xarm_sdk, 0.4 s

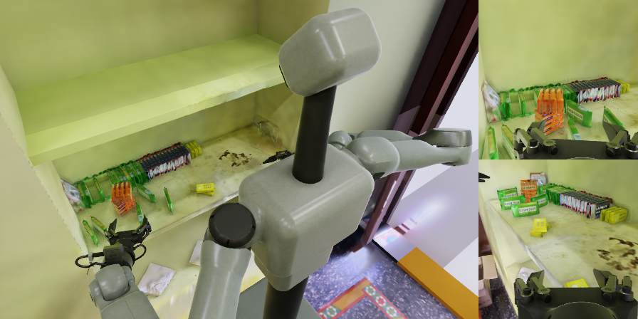R 359 -177 57, 48 76 -44, 84 -54 0, 77. L 355 369 125, 89 -37 -27, -39 -92 0, 89. Camera -353 424 926, 62 -42 -66, -55 -83 0
right.set_servo_cartesian([358.7, -177.4, 56.9, -179.9, -64.1, 57.2])
right.set_gripper_position(733)
left.set_servo_cartesian([354.9, 369.3, 125.2, 179.8, -74.4, -22.5])
left.set_gripper_position(845)

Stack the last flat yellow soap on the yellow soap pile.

right.set_servo_cartesian([356.8, -212.5, 52.9, -180.7, -65.0, 57.8])
right.set_gripper_position(748)
left.set_servo_cartesian([355.0, 369.5, 125.2, 179.7, -74.4, -22.3])
left.set_gripper_position(850)
